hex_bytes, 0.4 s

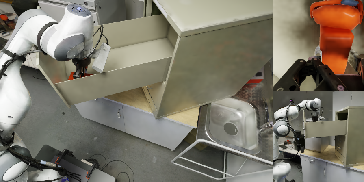R -243 605 472, -23 97 4, -16 0 -99, 57. Camera 1115, 1 83 56, 100 -2 0

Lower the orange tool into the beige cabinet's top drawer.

8048057FE7F37FA7F8CE0
